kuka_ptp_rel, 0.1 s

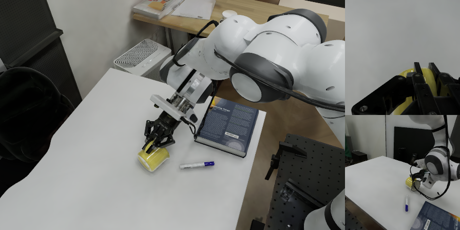R joints -13 52 -14 -101 80 107 29, 605 -74 112, 31 80 -51, 93 -37 0, 17. Camera 297 411 962, 26 -60 -76, -92 -40 0

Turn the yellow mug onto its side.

PTP_REL {A1 -0.08, A2 -0.12, A3 0.05, A4 -0.27, A5 0.25, A6 0.05, A7 -0.22}
GRIP(30.4)
